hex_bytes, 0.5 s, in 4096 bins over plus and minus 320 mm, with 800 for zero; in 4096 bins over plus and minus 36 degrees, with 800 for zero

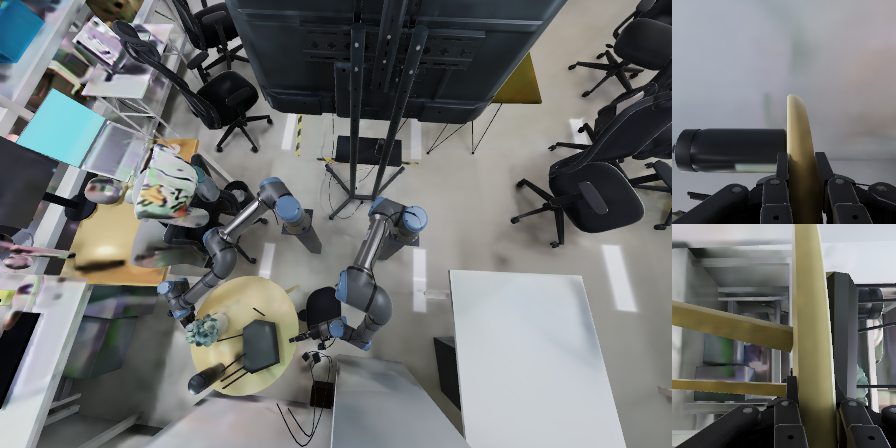R -307 1350 -261, -96 0 -29, 0 -100 0, 21. L -875 1347 -228, 42 0 -91, -1 100 -1, 20. Camera 2058, -4 96 29, 100 5 0

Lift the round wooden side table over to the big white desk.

8027FB805800800800FFF7FE80F7FB80080A816FFC
